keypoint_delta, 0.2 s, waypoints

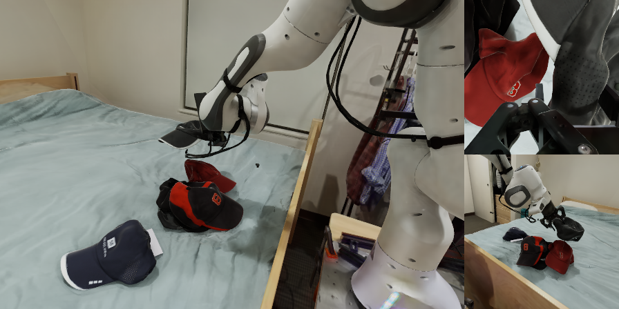R -55 318 862, -36 75 55, -29 -65 70, 60. Camera 565, 4 41 91, 100 -9 0

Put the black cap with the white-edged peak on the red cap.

R479517500500466550532514494
